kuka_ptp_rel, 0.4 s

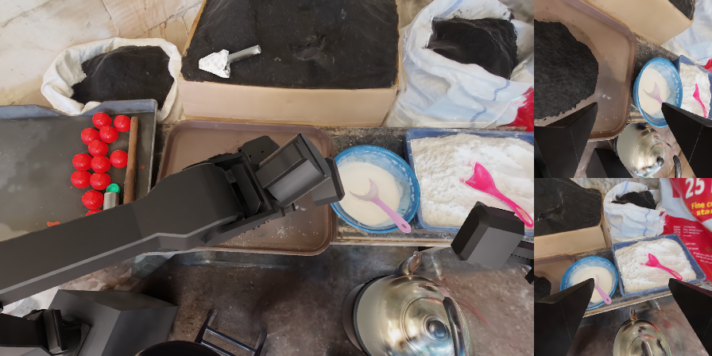R joints 0 70 73 -44 -1 0, 353 -302 270, 75 3 -66, 4 -100 -1, 85. L joints -47 108 92 -40 -11 -72, 354 -24 154, 51 -27 -81, 33 -81 48, 77. Camera 176 -31 628, 36 11 -92, 29 -96 0

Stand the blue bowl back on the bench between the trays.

R: GRIP(86.0)
L: PTP_REL {A1 -0.02, A2 0.00, A3 -0.24, A4 0.00, A5 -0.08, A6 0.06}
L: GRIP(77.0)
